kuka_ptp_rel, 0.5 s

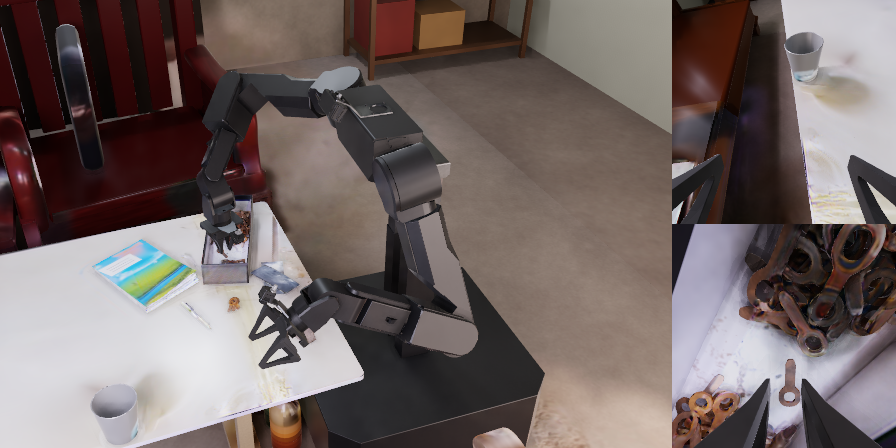R joints -69 52 108 -97 -33 45 43, 438 -276 29, -1 -1 -100, 95 31 -2, 24. L joints -11 -17 10 129 12 -2 -61, 465 299 183, 85 7 -53, -1 -99 -15, 99. Torso joints 220. Base. Camera 651 1352 1214, -26 -78 -56, -95 31 0

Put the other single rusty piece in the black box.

R: PTP_REL {A1 -7.47, A2 1.08, A3 -0.05, A4 -9.66, A5 -4.45, A6 7.72, A7 5.63}
R: GRIP(36.4)
SET_base({forward 0.0, left 0.0, turn_left -0.05})
